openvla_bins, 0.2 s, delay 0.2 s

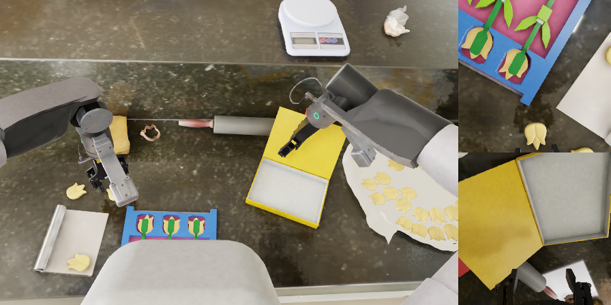R 147 -26 896, -29 32 90, -59 68 -43, 67. L -281 70 897, -9 57 82, -85 39 -36, 44. Camera 846, 9 -56 -82

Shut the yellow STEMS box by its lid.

141 113 135 134 119 116 245 128 128 128 128 128 128 163
